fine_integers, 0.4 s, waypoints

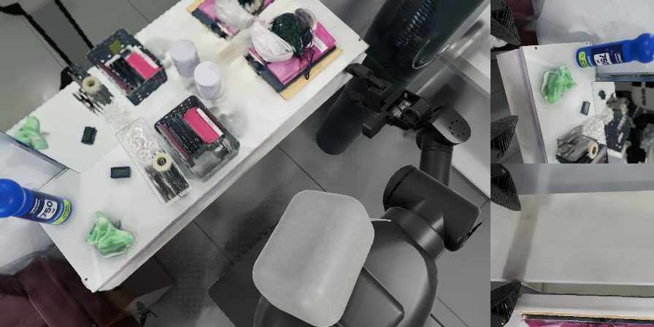R 354 -539 -81, 91 0 -41, 41 0 91, 92. L 270 333 119, 78 -21 -58, -27 -96 -1, 92. Camera 164 62 880, 20 -18 -96, -68 -73 0
35358,-53947,-8053,15095,15141,9758,9240,26986,33326,11882,26740,-3790,13727,9240

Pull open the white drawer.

34671,-53873,-8542,15210,15282,9675,9240,26986,33326,11882,26740,-3790,13727,9240
